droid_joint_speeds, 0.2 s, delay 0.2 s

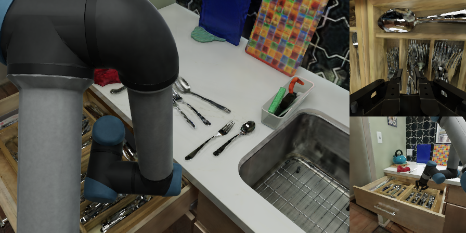R joints -206 -48 136 -196 -79 46, 504 -41 -99, 36 4 -93, -87 -33 -36, 20. Camera -130 -3 716, 66 -27 -70, -38 -92 0

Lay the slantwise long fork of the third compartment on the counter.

[0.06, 0.17, -0.19, 0.03, -0.01, 0.10, 0.86]
